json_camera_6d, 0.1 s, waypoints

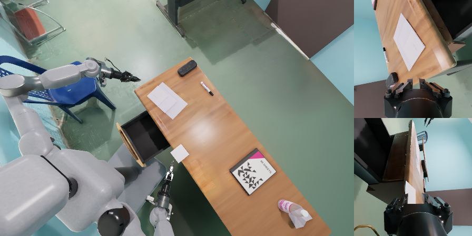R -28 280 1071, 25 -86 45, 16 -42 -89, 34. L -253 -251 1163, 82 11 56, -57 23 79, 15. Camera 1138, 0 -25 -97
{"right": {"position": [-0.028, 0.280, 1.071], "rotation": [-0.955, -0.295, -0.038, 0.164, -0.416, -0.895], "gripper": 0.034}, "left": {"position": [-0.253, -0.251, 1.163], "rotation": [0.046, 0.967, -0.250, -0.573, 0.231, 0.787], "gripper": 0.015}}

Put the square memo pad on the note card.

{"right": {"position": [-0.028, 0.288, 1.101], "rotation": [-0.971, -0.235, 0.034, 0.068, -0.413, -0.908], "gripper": 0.034}, "left": {"position": [-0.253, -0.251, 1.163], "rotation": [0.044, 0.968, -0.248, -0.572, 0.228, 0.788], "gripper": 0.016}}
